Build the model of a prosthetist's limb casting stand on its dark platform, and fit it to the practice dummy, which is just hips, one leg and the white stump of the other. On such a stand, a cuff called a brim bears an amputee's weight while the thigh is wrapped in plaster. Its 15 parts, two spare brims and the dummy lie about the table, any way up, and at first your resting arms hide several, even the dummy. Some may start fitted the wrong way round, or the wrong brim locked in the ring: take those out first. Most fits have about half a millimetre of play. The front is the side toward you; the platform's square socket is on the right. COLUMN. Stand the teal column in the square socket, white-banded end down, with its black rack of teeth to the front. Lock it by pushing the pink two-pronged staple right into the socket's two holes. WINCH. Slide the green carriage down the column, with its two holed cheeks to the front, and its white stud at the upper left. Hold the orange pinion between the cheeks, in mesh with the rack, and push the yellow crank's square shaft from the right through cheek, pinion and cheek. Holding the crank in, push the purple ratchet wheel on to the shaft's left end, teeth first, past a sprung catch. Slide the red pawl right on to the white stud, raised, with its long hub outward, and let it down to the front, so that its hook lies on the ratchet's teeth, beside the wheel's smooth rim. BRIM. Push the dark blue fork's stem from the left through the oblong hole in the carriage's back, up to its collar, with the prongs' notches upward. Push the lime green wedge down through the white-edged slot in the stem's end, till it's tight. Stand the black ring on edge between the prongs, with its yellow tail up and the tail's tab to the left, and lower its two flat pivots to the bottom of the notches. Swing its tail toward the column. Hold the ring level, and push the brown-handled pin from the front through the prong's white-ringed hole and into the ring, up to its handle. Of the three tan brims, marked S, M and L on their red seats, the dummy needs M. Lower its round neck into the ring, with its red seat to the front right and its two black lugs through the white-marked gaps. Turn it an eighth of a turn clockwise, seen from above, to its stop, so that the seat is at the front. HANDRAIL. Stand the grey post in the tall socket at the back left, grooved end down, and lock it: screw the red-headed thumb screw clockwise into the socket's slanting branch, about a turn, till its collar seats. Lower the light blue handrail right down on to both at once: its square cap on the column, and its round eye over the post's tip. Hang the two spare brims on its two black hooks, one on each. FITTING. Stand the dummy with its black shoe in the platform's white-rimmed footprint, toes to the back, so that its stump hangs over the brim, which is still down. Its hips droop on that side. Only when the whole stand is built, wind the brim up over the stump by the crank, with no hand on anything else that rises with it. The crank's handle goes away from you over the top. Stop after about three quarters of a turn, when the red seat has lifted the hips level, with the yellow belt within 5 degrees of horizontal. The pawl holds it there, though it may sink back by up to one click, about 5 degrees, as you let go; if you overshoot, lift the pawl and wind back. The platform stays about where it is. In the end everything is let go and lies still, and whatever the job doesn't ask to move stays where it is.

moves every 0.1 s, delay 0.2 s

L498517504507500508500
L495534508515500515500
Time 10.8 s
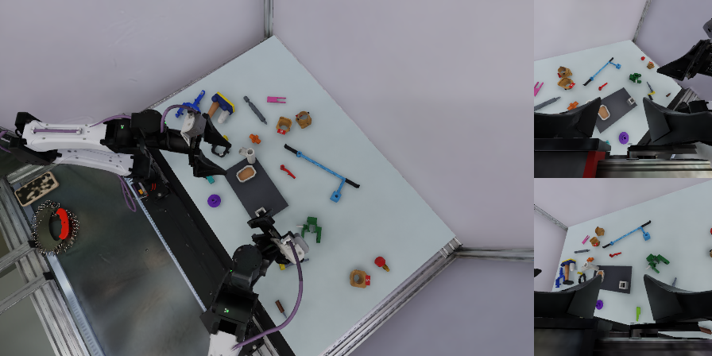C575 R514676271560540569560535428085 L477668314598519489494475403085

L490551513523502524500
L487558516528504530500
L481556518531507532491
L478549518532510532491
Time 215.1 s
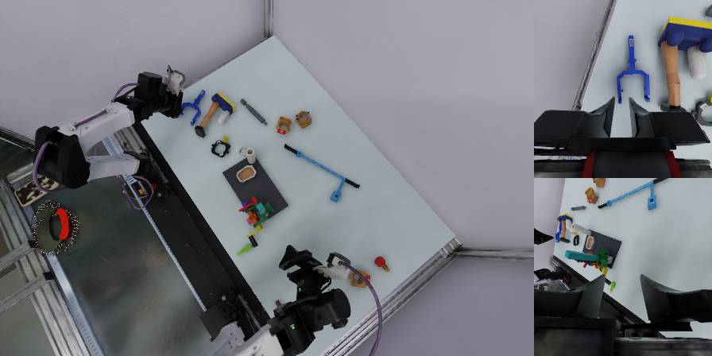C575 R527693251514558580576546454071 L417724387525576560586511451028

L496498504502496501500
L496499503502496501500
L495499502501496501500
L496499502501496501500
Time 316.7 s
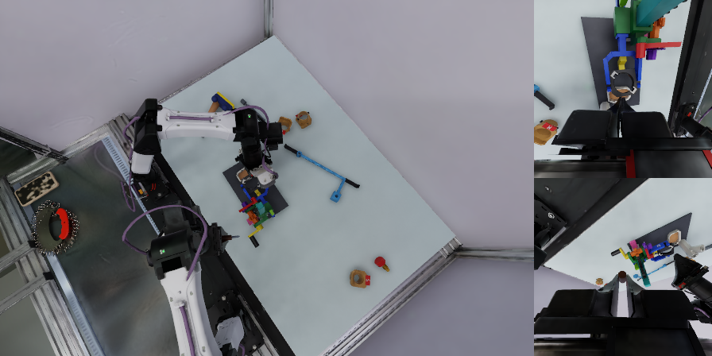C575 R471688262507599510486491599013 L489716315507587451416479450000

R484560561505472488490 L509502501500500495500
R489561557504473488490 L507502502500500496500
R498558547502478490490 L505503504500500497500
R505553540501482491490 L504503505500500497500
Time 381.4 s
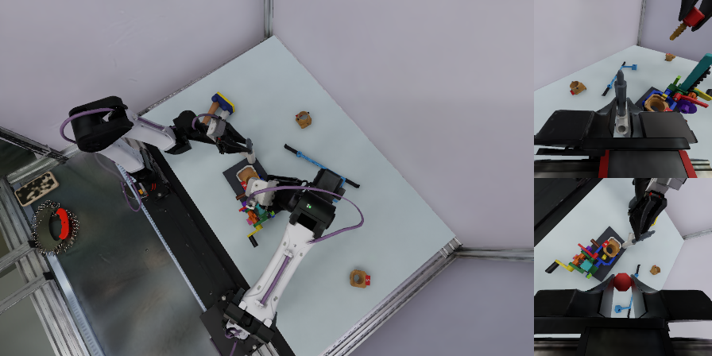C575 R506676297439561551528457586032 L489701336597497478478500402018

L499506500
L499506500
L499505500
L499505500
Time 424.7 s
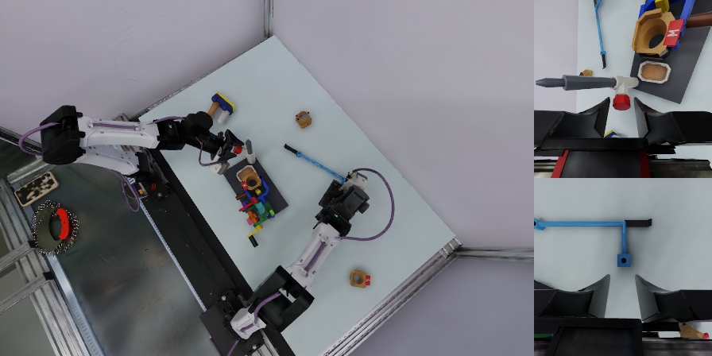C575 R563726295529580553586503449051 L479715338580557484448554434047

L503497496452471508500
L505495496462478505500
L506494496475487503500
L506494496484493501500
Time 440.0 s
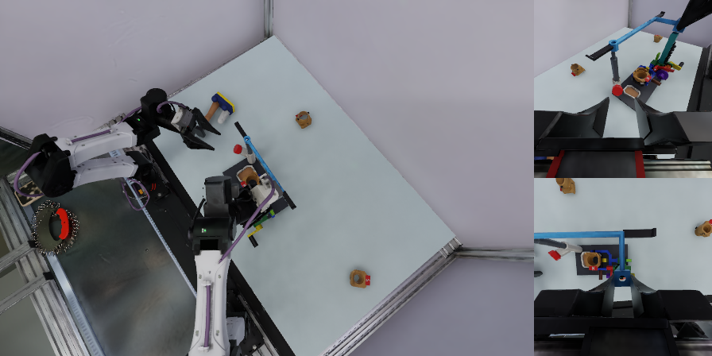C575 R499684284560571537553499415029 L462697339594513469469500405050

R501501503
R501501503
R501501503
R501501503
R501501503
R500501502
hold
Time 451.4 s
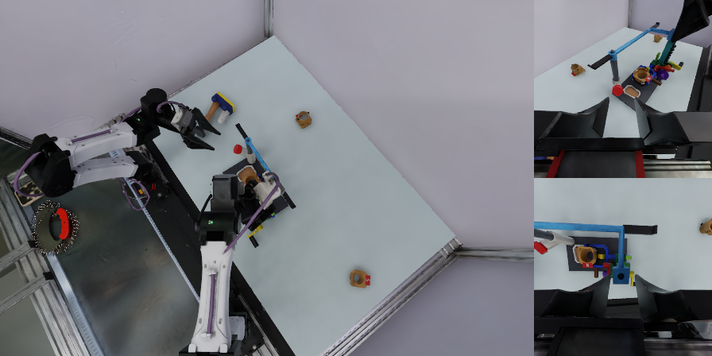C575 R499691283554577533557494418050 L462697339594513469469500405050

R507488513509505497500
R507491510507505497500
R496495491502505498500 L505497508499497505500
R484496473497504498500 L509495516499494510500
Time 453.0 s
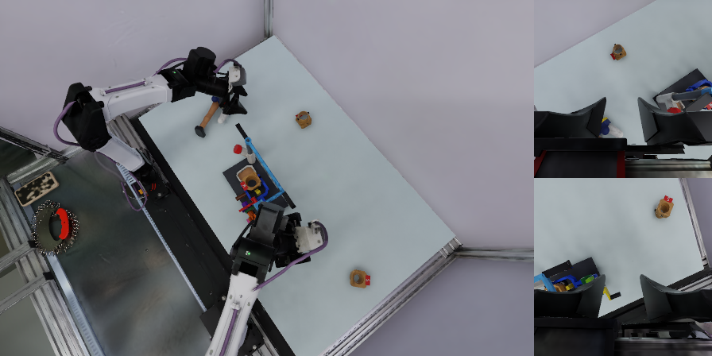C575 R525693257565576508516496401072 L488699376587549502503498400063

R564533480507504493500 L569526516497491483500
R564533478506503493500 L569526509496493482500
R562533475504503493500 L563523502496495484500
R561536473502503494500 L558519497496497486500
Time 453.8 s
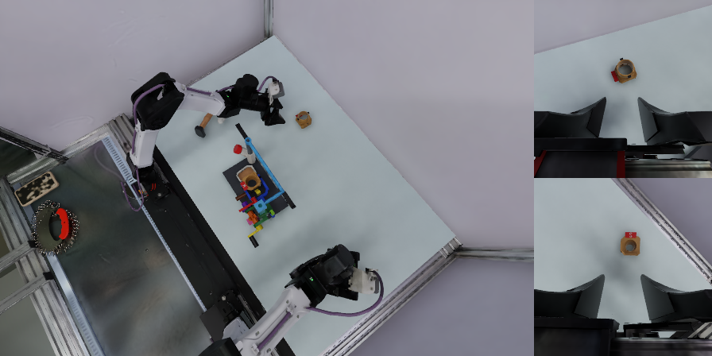C575 R565715234573568490485502401073 L521727380592538506512487402063

R514527498500495502500 L518498499
R508525500500495504500 L511499497
R502517502500494503500 L506500497
R498511504501494503500 L505501497
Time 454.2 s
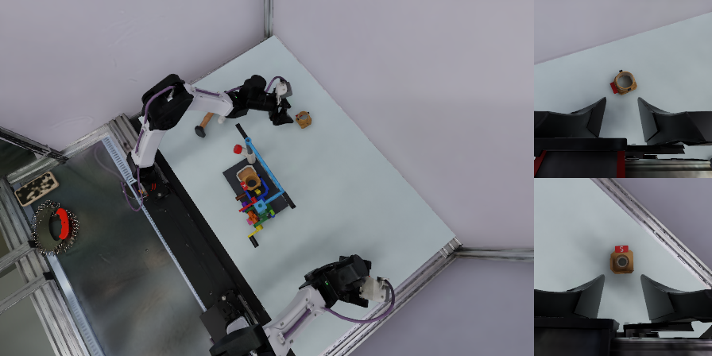C575 R574723229573567486481500402073 L528727381594535506511488401063

R496506505501494502500 L505500497
R495505505501494502500 L505501497
R494506504500494503500 L504500497
R494506504500494503500 L503500497
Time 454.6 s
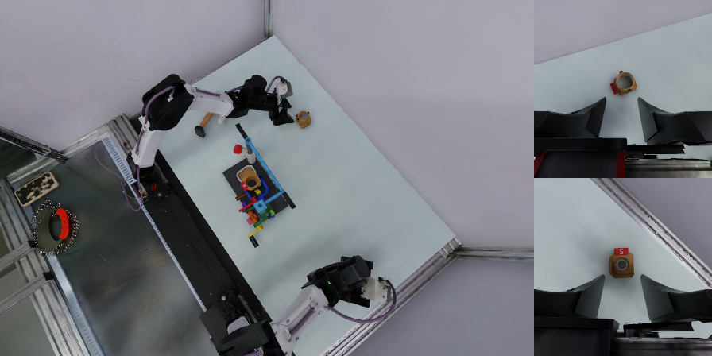C575 R576725229572568486481500402073 L528727381593535507512487402063

R494506503500495503500 L502499499
R494505502500497502500 L501498501
R496503501
hold
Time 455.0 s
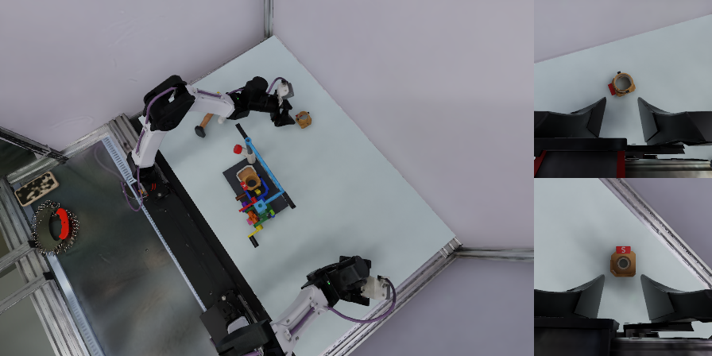C575 R575726230572569489485500401073 L529727380594535507512486402063

hold
R501497501
R501498500
R501498500
R501498500
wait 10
R505501499 L506502500
R510503498499501499500 L511504500499499499500
R514506498 L516506500
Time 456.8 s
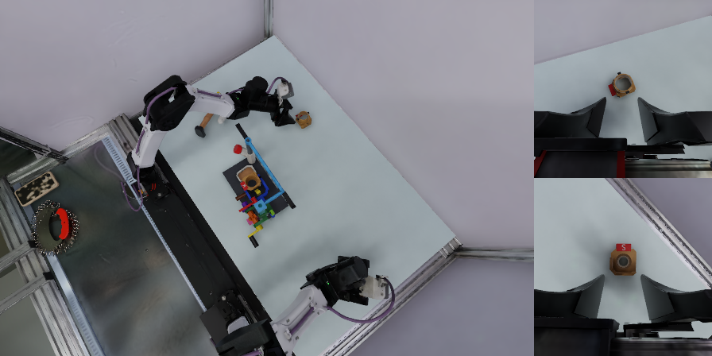C575 R574727230571570490486500401073 L529727380594534507512486402063

R518510498 L517509497
R521515497 L518508497
R522517497 L518507499
R519515498 L515506500
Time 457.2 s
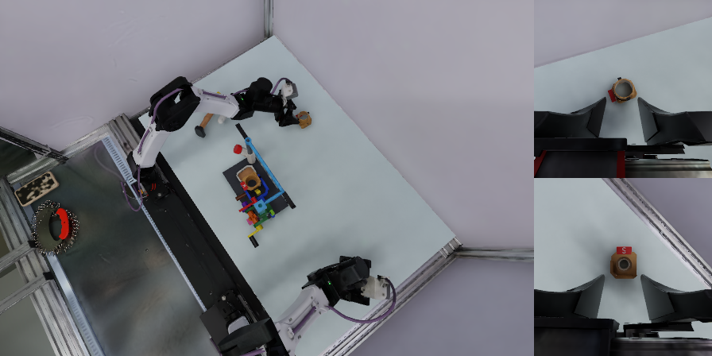C575 R576728230572569490485501401073 L534728380594533507512487402063

R517512498499499501500 L512506501
R513509499 L506507500498499502500
R510508499499499501500 L504506498498500502500
R507507501 L500506498498500502500
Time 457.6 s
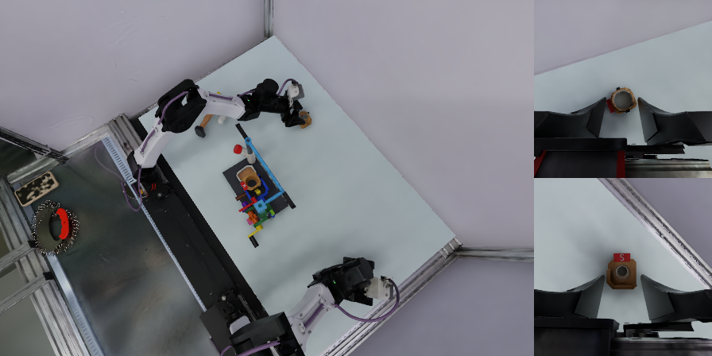C575 R580732228571569488484499401073 L540728381595531507511488401063

R505507502 L499506498497500502500
R505507501 L499506497497500503500
R505506501 L498506497497500503500
R505506501 L498505497498500502500
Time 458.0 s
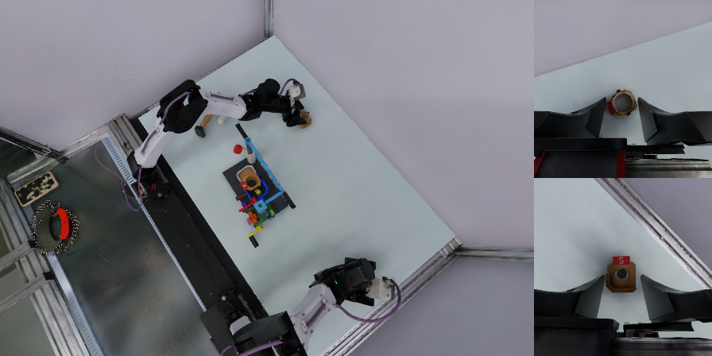C575 R581732228572569487483499401073 L541729381595531507511488401063

R504505501 L498505497
R503503501 L498504497
L498504497
L498504498
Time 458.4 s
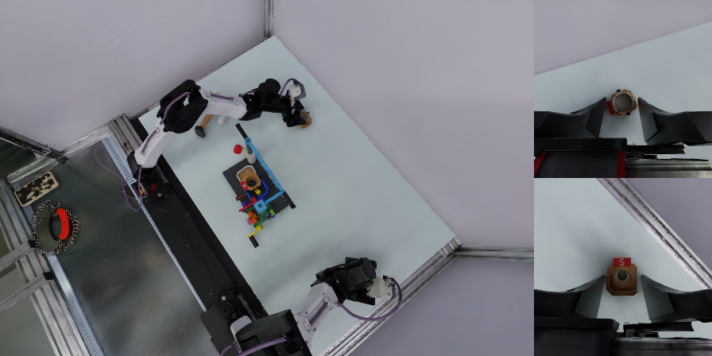C575 R582733228571569487484498401073 L541729381595531507512487402063

L498503498
L498503499
L498503499
L498503499
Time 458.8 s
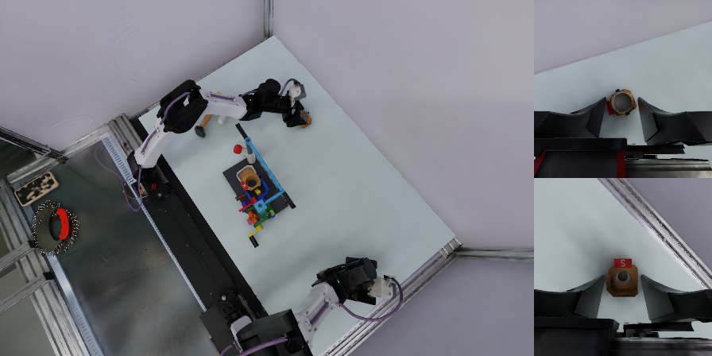C575 R582733228571569488485498401073 L541729381595532507512486402063

L498503499
L499502499
hold
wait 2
R500500499500501501460 L500499501500500500460
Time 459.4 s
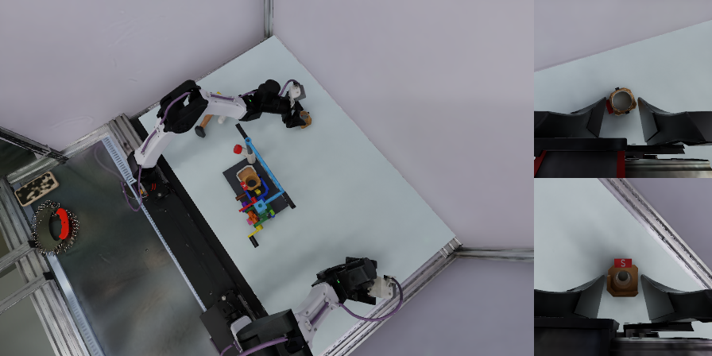C575 R582733228571570488485498401073 L540730380594532507512486402063

R500500499500501500460 L500499501500500500460
R499500499500501500460 L500499501500500500460
R498501499500500501460 L500499501500500500460
R498501499500500501460 L500499501500500500460
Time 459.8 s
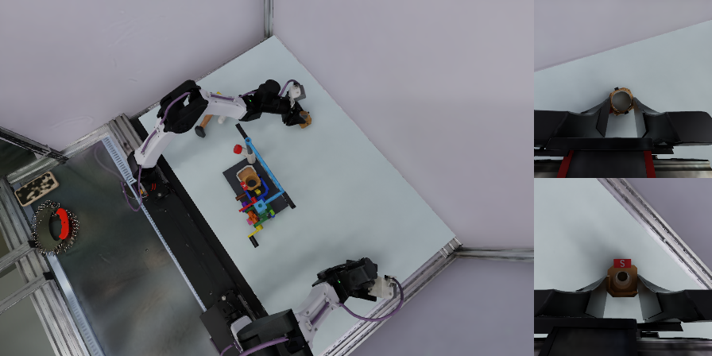C575 R583733228571569488485499401054 L540730380594533507512486402044

R498501499500500501460 L500499501500500500460
R498501500
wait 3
R493493498500500504490 L498492499498500502490
R487486497499500507490 L496484497497499504490
R478471505506500510490 L489472502493497507490
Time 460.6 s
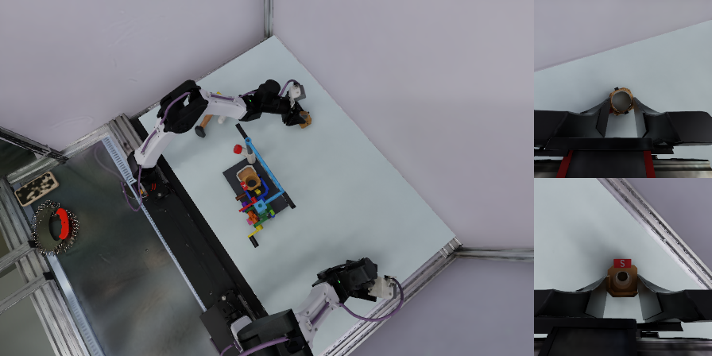C575 R582733228571570488485498401055 L540730380594533506512486402044

R471456513514501512490 L482460508489494509490
R464454528527503514490 L467460519482488513490
R457462541537505517490 L456460528477482514490
R448477546541506522490 L440463534472476515490
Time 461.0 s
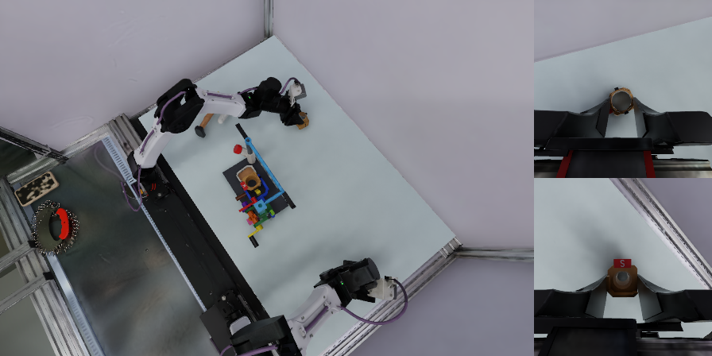C575 R577728230563577492485502401055 L537729379591541505514480403044

R443487548542506527490 L430468533469473517490
R445483550542506527490 L423472520467472517490
R449475551543506526490 L420475507465473517490
R454464551544506524490 L419475491464474516490
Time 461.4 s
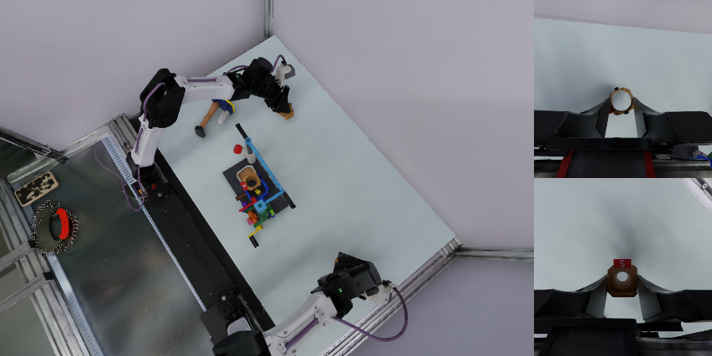C575 R566720241549585518477532408055 L520723388581558510539460417044

R457457550545505524490 L417478479462474516490
R459449547545505523490 L419478467460474514490
R461443544546504523490 L424476459458474512490
R458441540544502523490 L433471453457473510490
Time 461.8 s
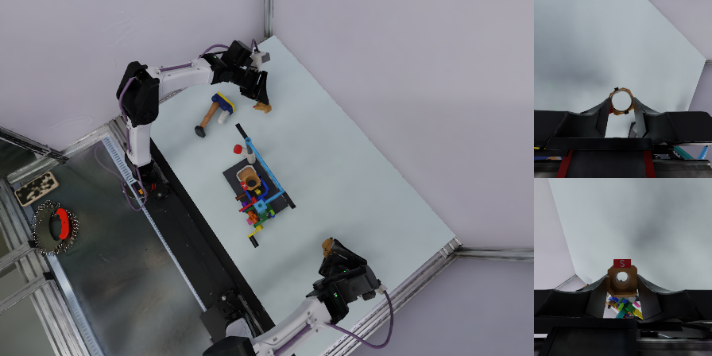C575 R555711254533581548462558428055 L497717389567574509566447447044

R455440537543499522490 L441467452457472508490
R452452534534494519490 L452464454458470506490
R449463532526490516490 L459463456458468506490
R455475532516489509490 L470462464459467505490
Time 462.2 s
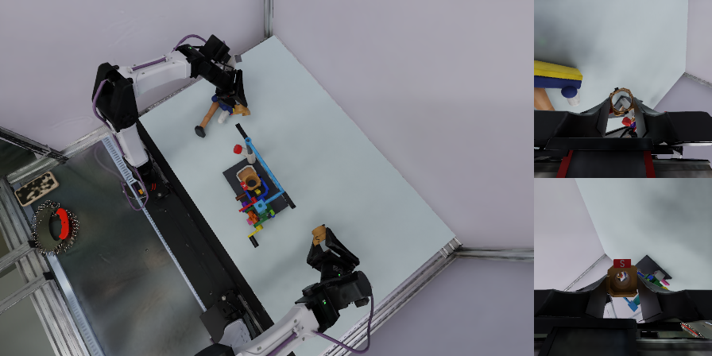C575 R545698263522564573444570455055 L478710380557582497581443488044

R462484530510490505490 L478461470460466505490
R470489524507492502490 L489463473464470505490
R476492520505494500490 L498464474469474505490
R483494513504496500490 L508468472479485502490
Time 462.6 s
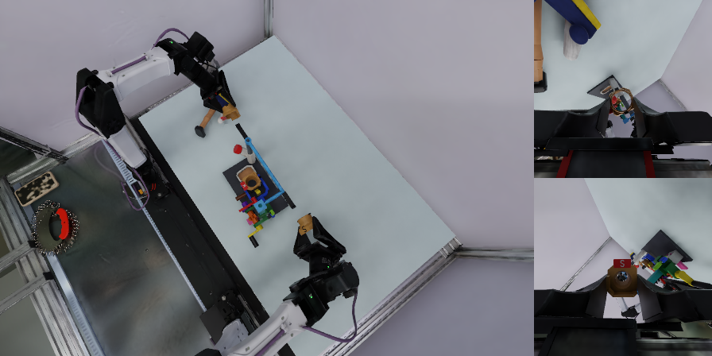C575 R534693272510556583440569460055 L469701372555583487581452532044

R488494508504498499490 L514471471489493499490
R493495504504499498490 L515476469495499497490
R494495502503499498490 L513480471497501496490
R495495502503499498490 L507484481498500496490
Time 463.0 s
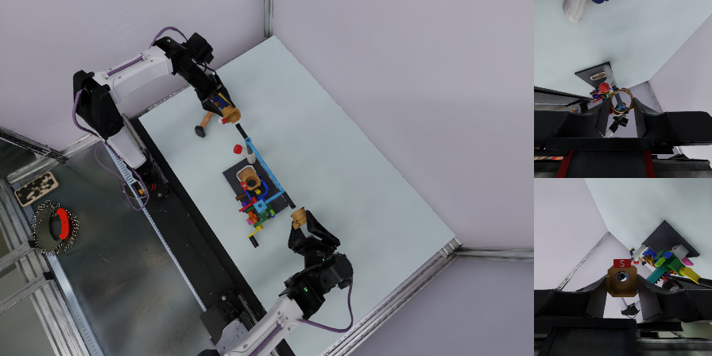C575 R530692275506554584440569460055 L471697366552583480577464553044

R495495502503498497490 L503489489498500497490
R495495502503498498490 L500492493498500497490
R496497502 L500493495498500497490
R497498502 L500493495498500497490
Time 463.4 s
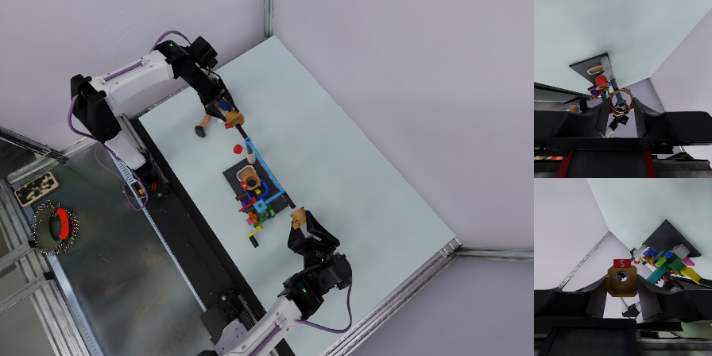C575 R530692275507553585441570461055 L473694361553582479577464552044

R498499501 L499493495498500497490
R498500500 L499493495
L499494496
L500496498
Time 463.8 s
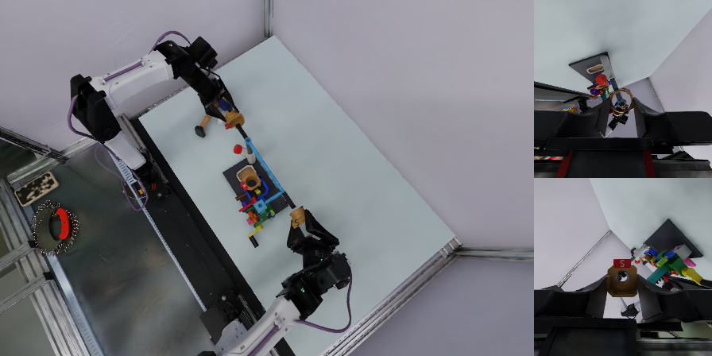C575 R529691276507552585442572461055 L473693360554581478577464552044

hold
hold
L500502501
L500501501
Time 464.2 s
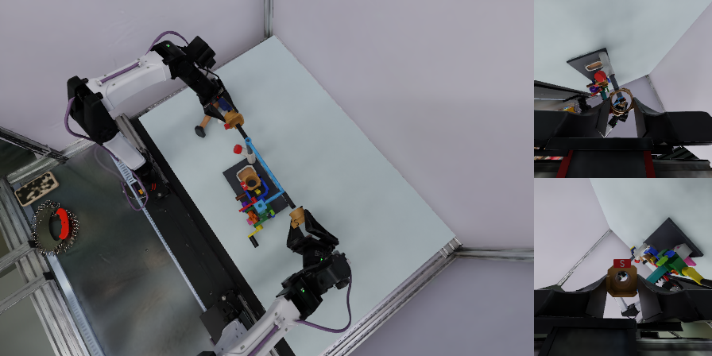C575 R529691276506551586442571461055 L473692359555580477576462552044

L500501501
L500502501
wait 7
R500501501 L502501501502499502490
R501501502 L503501501503498503490
R501502502 L505501499503498502490
R502502503 L506501497503498502490
R502502503 L505500496503499501490
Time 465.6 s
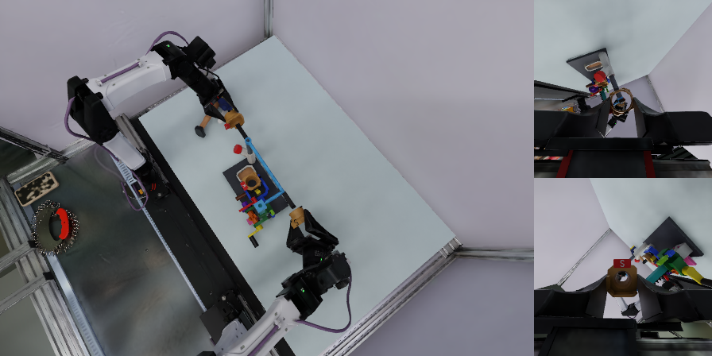C575 R529691276506551586442571461055 L473692359555580478576463553044

R502502503 L505500495503499501490
R501503503 L504499495503499501490
R501503503 L504498495503500501490
R501502504 L504497493503500501490
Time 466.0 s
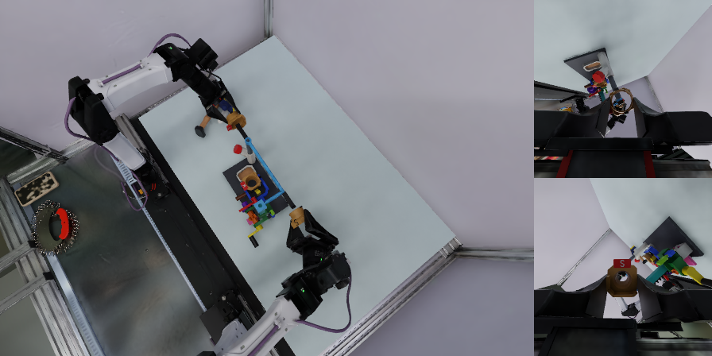C575 R529691276506551586442571461055 L475693358555581478576463554044

R502502503 L504497493504500500490
R502501503 L504497494504499500490
R502500502 L504497493504499500490
R501499503 L505496494504499500490
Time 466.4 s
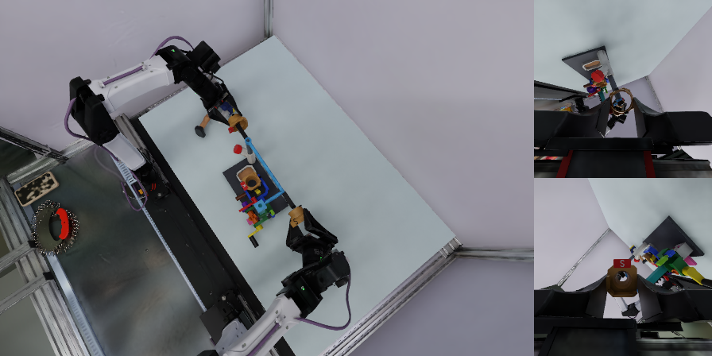C575 R528692277505552586441571461055 L476693356555581477576464554044

R501499502 L504496494504499500490
R501500503 L505496494504500500490
R501500503499502499490 L504496494504499500490
R501500504 L504496494504500500490
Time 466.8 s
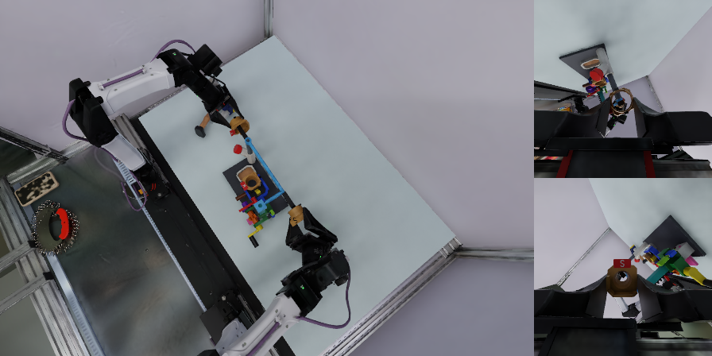C575 R528692278504551586442571461055 L478693354555581477576464554044

R501500505 L504496494504499500490
R500500505 L505496494504499500490
R501499505 L504497495504499500490
R500499506 L504497495504500500490
